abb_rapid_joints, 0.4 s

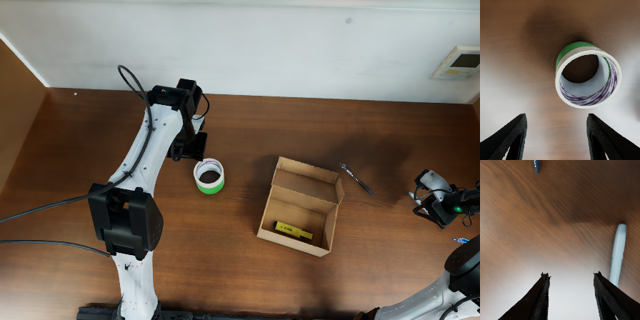R joints -42 121 93 -63 -16 -81, 328 -477 71, 17 22 -96, 64 -77 -6, 38. L joints -9 125 119 -85 0 -4, 418 184 151, 0 0 -100, -8 -100 0, 50. Camera 69 33 848, 45 2 -89, 5 -100 0
T_ROB_R: MoveAbsJ [-41.6,120.7,92.6,-63.1,-16.1,-80.8], vmax, fine, tool0;
T_ROB_R: g_MoveTo 37.7;
T_ROB_L: MoveAbsJ [-9.0,124.7,118.9,-84.5,-0.3,-3.8], vmax, fine, tool0;
T_ROB_L: g_MoveTo 49.7;

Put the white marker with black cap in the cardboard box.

T_ROB_R: MoveAbsJ [-44.1,125.7,100.6,-63.5,-14.9,-80.6], vmax, fine, tool0;
T_ROB_R: g_MoveTo 37.8;
